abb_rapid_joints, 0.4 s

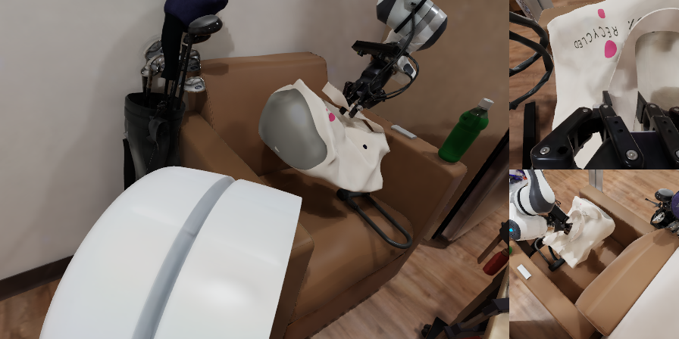R joints 2 47 -31 -93 65 97 49, 613 -81 135, 4 74 -68, 97 -20 -16, 30. Camera 279 680 482, 53 -60 -60, -70 -71 9
MoveAbsJ [1.6,47.5,-30.8,-93.1,65.4,96.5,48.6], vmax, fine, tool0;
g_MoveTo 30.1;

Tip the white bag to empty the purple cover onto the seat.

MoveAbsJ [1.4,48.1,-30.8,-92.2,65.4,96.4,48.4], vmax, fine, tool0;
g_MoveTo 0.0;
